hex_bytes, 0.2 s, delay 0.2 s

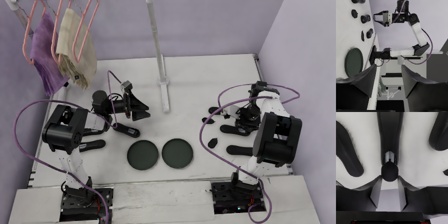R 358 905 448, -9 100 2, 14 0 99, 33. L -99 801 473, 99 -1 12, -1 -100 0, 55. Camera 967, -1 86 50, 100 1 0

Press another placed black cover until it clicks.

7FA802839800800800BC48008008008008008005AF
